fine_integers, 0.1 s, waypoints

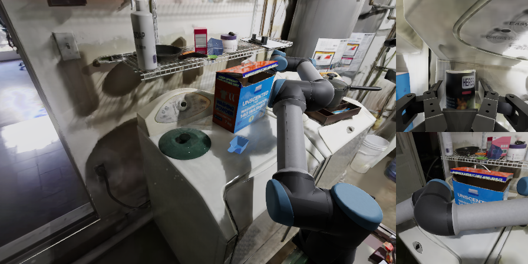R 715 -508 32, 12 25 -96, 5 -97 -24, 53. Camera -3 519 560, 66 -50 -56, -59 -81 2
71507,-50823,3212,-28856,-506,-1853,5336

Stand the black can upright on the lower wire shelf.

71506,-50817,3204,-28830,-515,-1895,1250
